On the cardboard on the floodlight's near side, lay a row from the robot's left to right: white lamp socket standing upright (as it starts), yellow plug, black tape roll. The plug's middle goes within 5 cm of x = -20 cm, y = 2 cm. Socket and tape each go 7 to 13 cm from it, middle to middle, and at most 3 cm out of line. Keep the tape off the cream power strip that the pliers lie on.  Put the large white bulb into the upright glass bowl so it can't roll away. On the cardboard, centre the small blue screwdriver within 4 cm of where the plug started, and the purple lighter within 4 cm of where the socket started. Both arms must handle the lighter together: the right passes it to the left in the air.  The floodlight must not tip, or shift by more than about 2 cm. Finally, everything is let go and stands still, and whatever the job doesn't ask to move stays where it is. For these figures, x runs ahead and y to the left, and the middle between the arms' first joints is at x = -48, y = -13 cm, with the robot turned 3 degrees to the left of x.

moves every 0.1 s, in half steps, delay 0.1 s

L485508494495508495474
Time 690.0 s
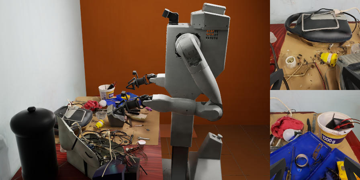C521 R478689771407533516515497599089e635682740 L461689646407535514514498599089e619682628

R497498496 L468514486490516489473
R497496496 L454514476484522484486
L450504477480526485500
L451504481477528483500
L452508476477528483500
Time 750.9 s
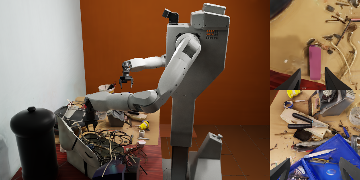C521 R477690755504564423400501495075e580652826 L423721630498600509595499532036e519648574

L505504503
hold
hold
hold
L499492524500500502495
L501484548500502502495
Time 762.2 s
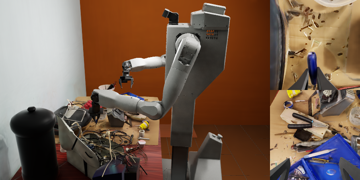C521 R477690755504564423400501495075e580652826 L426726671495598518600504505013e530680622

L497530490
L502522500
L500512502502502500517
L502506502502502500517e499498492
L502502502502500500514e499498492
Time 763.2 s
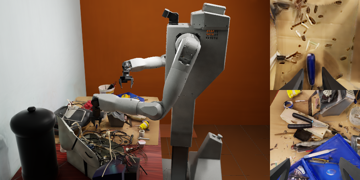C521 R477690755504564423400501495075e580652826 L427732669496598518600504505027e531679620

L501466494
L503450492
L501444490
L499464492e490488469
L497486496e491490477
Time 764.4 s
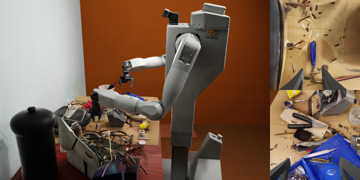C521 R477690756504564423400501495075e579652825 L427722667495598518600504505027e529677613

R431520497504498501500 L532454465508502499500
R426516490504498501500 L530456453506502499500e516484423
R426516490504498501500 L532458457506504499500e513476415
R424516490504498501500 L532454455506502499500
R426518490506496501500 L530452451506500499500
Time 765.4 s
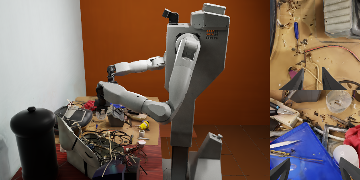C521 R444703755508571430400503492075e548656810 L441698650497595531600502502027e537669585

R458510486 L522486487e502462443
R468510486502496500500 L516488486502504500500
R469514492504496497500e459482483 L505482477502502502500
R469514496e462480487 L506484485504502499500e501474465
R469498496504500501500 L513492494506502497500e501470464
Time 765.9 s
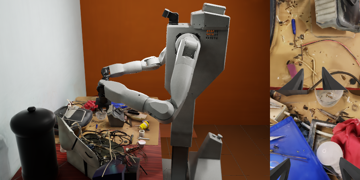C521 R435708754511574434401506490075e537654803 L445694647499593536600501500027e539663575

R471494496502500502500 L510494486504502497500
R479502493504498499500 L500488486
R485508492 L503492494504502499500
R486508490504496497500 L508494499508504499500e501478476
R491504493e482484498 L508498499506504497500e498472472
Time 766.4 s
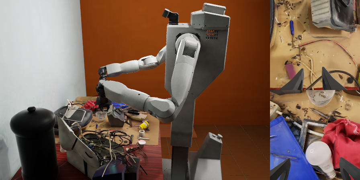C521 R429708753510575435401505490075e531651801 L447692646501592540600499499027e539659571

R491502495506498499500e482480502 L502498486
R488496498506498499500 L495488491502502502500
R486494504 L497492496
R490498501504500499500 Le498484486
R497502494 Le496484486
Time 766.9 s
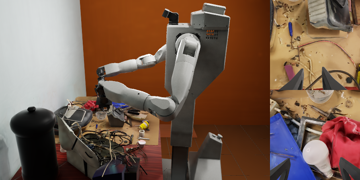C521 R427708753512578438401507489075e527649800 L447691645502591542600499497027e539656567

R499504494 L501500496
R501504496 L493494495
hold
L504504501
hold
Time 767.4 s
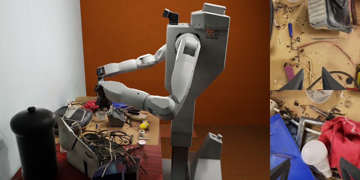C521 R427709753513578439401507489075e527649799 L448691645503591542600499497027e539655566

hold
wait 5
R502514498
R505528493
R507538489
R507542489
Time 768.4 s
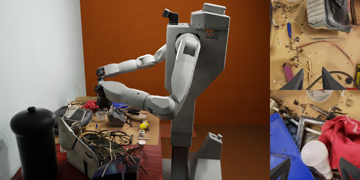C521 R427711752513578439401508489075e526649798 L448692644503591542600498497027e539654566

R507542491
R507538491
R505532491
R505530493e495500493
R503526494e493498495
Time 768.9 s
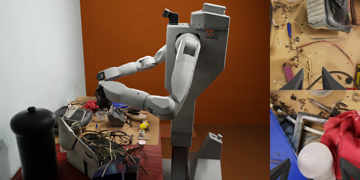C521 R428720750513579440401508489075e526652795 L448692644503591542600498497027e539654566

R502520498
R496506501500500500475
R496500499500500500475
R496496499498500500486
R498500498498502500492
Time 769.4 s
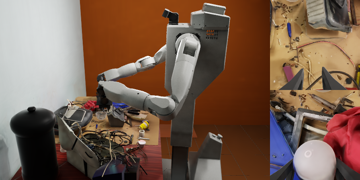C521 R429723750515579440401509488059e526652794 L448692644503591542600498497027e539654566

R498500500500502500492
R498500500500500500492
R498486502
R498474502
R497458505
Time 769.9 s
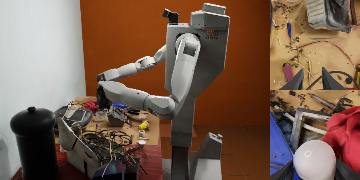C521 R429723749515579440401509488059e526651794 L448692644503591542600498497027e539654566

R495444511
R493458511
R493480511
R499496504
hold
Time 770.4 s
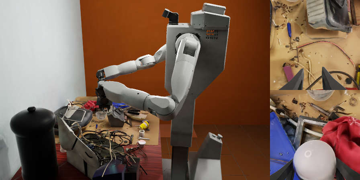C521 R428714750514579440401508488058e526649797 L448692644503591542600498497027e539654566

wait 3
R503496477506496503490
R506492453511490507490
R507488432516482512490
R504484423518478514490
R499480419520478513490
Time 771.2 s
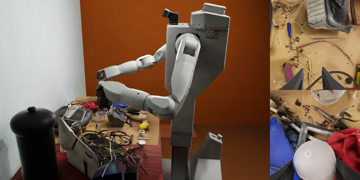C521 R431715742516584448402507481058e526649797 L448692644503591542600498497027e539654566

R493476418520478513490
R493478420518478516490
R495482422518478516490
R497488422518478514490
R495490422520478513490
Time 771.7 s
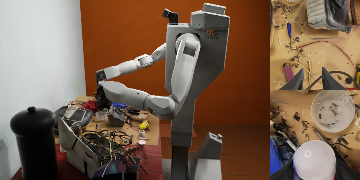C521 R431713724514594468407502464058e520647791 L448692644503591542600498497027e539654566

R493492418520478513490
R491492417518476514490
R492504426518476514490
R494518438518478512490
R493528467511486509490
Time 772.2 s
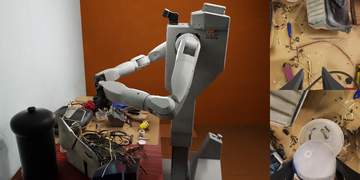C521 R431715707508599487416500446058e512646780 L448692644503591542600498497027e539654566

R494534487506492503490
R496528501
R495522505
R498510498498500502514
R499504494498500502511
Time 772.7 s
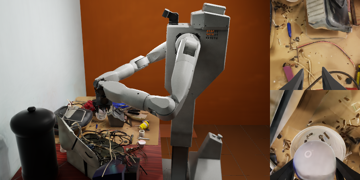C521 R430721705507599493418502443060e511647775 L448692644503591542600498497027e539654566

R501502496500498502507
hold
hold
hold
R498482500
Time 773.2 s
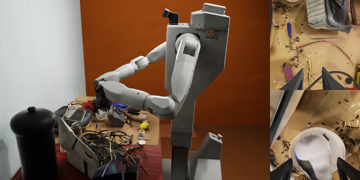C521 R431721704507600493418501442068e511647775 L448692644503591542600498497027e539654566

R498466500
R496450503
R489440512
R487458512
R493480507e491482509
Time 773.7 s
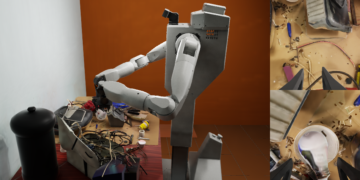C521 R430713704505600493419500441068e510645777 L448692644503591542600498497027e539654566

R498496502e495488505
R503502504
hold
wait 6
R502480516
R506462531
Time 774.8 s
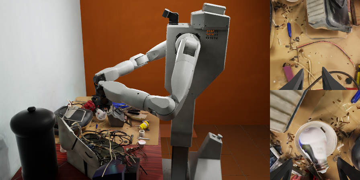C521 R430711705506600493419500441068e509642779 L448692644503591542600498497027e539654566

R506450546
R501444550
R500446546
R504450542e500462546
R507456537e500460542
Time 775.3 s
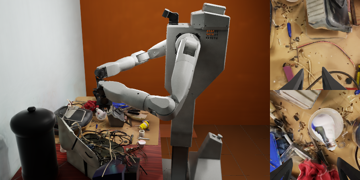C521 R432700714506600492419500442068e511638789 L448692644503591542600498497027e539654566

R501454538
R499458535
R502464530
R502480518
R501492506e495482509
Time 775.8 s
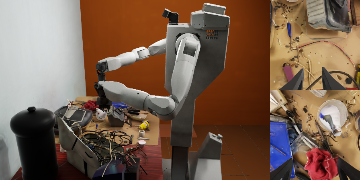C521 R433691721505600492419500442068e512632797 L448692644503591542600498497027e539654566

Re494486503
R498494500
R496494501
hold
hold
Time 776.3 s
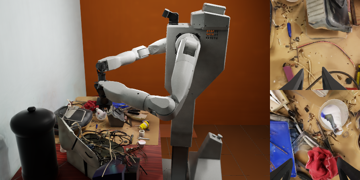C521 R434690722506600493419501442068e512630798 L448692644503591542600498497027e539654566

hold
hold
hold
hold
hold
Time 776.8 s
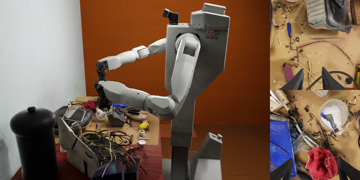C521 R433690722506600493419501442068e512630798 L448692644503591542600498497027e539654566

hold
hold
hold
hold
hold
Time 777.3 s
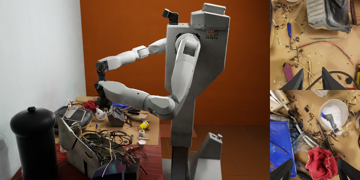C521 R433690722506600493419501442068e512630798 L448692644503591542600498497027e539654566

hold
hold
hold
hold
hold
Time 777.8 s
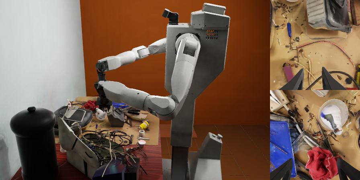C521 R433690722506600493419501442068e512630798 L448692644503591542600498497027e539654566

done
